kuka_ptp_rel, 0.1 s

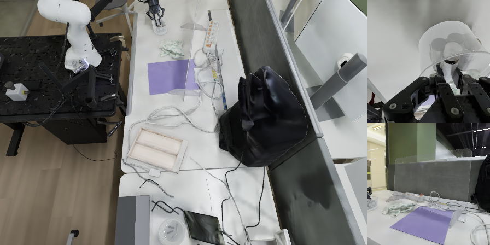R joints 73 42 -25 -108 -17 125 149, 430 332 65, 17 -57 -80, 98 11 14, 23. Camera 522 -1002 1092, 3 46 -89, 100 -6 1

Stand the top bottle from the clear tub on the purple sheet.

PTP_REL {A1 0.34, A2 -1.33, A3 -0.26, A4 -0.48, A5 -0.28, A6 -0.77, A7 -0.16}
GRIP(0.0)
